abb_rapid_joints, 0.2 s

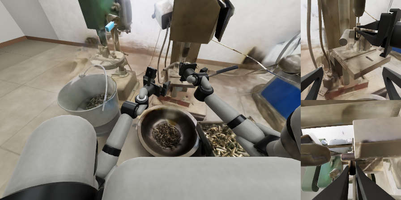R joints -14 32 -25 -112 124 -20 7, 666 -123 549, 98 21 1, -1 7 -100, 10. L joints 11 17 -18 -129 9 20 -17, 564 -5 516, 77 -64 1, -64 -77 1, 89. Torso joints 149. Base. Camera 65 60 876, 70 -1 -72, 0 -100 1
T_ROB_R: MoveAbsJ [-13.5,31.6,-25.4,-111.6,123.7,-20.1,6.9], vmax, fine, tool0;
T_ROB_R: g_MoveTo 9.9;
T_ROB_L: MoveAbsJ [10.9,17.4,-17.7,-129.4,9.2,19.9,-17.4], vmax, fine, tool0;
T_ROB_L: g_MoveTo 89.4;
Set_torso [149.2];
Set_base [0.0,0.0,0.0];

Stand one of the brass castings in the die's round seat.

T_ROB_R: MoveAbsJ [-13.1,30.1,-24.0,-110.4,122.9,-18.4,6.9], vmax, fine, tool0;
T_ROB_R: g_MoveTo 0.0;
Set_base [-0.1,0.0,0.0];
